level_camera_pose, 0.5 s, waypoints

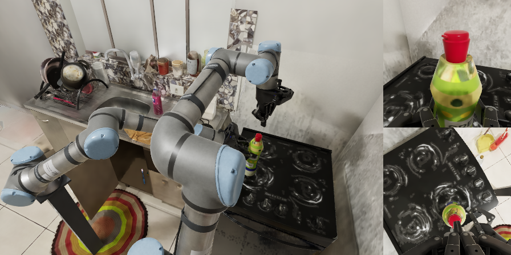R 298 592 695, 11 98 -14, -80 0 -60, 0. L 288 760 697, 93 38 -4, -5 0 -100, 58. Camera 1628, 0 66 75, 100 0 0
R574648424511598486420500440000 L572690424593538496495500400058

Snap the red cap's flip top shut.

R594625412511598486420500440081 L572690424593538496495500400018
